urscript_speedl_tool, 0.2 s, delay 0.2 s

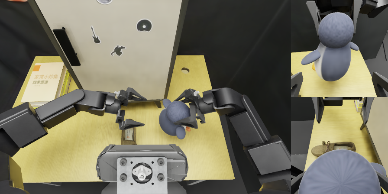R 117 563 278, -83 56 2, 3 0 100, 81. L -7 569 284, 96 26 -7, -8 3 -100, 98. Camera 886, 1 85 52, 100 -1 0

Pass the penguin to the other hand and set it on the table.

speedl(in_tool([0.000, 0.000, 0.000, 0.00, 0.00, 0.00]), a=5) # right
rq_move(151) # right
speedl(in_tool([0.011, -0.005, 0.033, 0.09, 0.01, -0.01]), a=5) # left
rq_move(1) # left
